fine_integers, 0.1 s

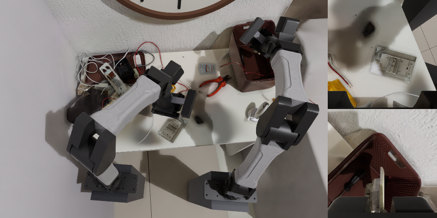R 563 -350 170, 75 4 -66, 59 -50 63, 5. L 277 53 108, -2 -28 -96, -97 25 -5, 37. Camera -25 31 855, 38 2 -93, 7 -100 1
56330,-34960,17027,22123,12944,10246,520,27713,5274,10840,17881,-23222,3150,3691

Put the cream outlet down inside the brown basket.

55891,-34328,13004,22937,13192,9697,0,27081,4574,9261,16623,-24060,2340,4216
